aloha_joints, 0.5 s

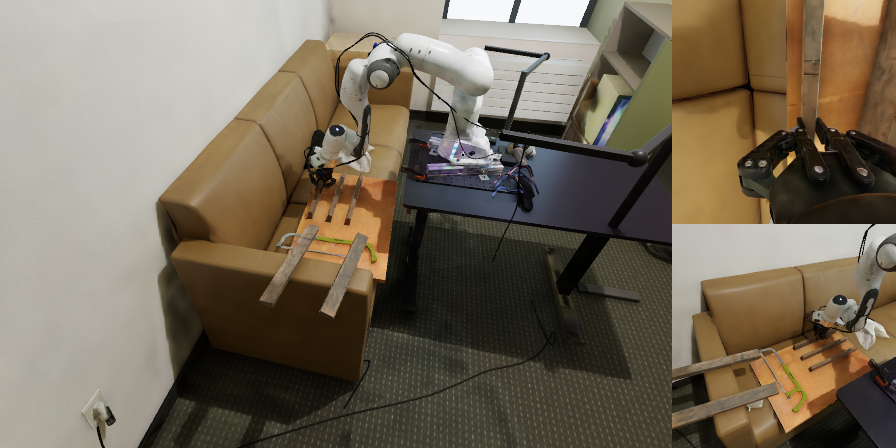R joints 4 76 -9 -91 -71 189 -19, 586 42 90, 26 -1 -97, -96 -5 -26, 23. Camera 151 1418 1197, 18 -71 -68, -97 -25 0
[0.068, 1.322, -0.157, -1.597, -1.244, 3.303, -0.337, 0.25]

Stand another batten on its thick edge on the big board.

[0.166, 1.277, -0.263, -1.661, -1.289, 3.384, -0.212, 0.37]
